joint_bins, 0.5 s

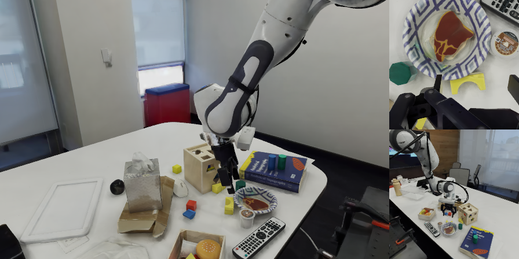R joints -18 47 7 -106 -23 136 -14, 536 -123 101, -28 -12 -95, -35 94 -2, 82. Camera 154 534 599, 60 -71 -36, -77 -64 -2

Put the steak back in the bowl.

132 136 127 136 125 125 125 240
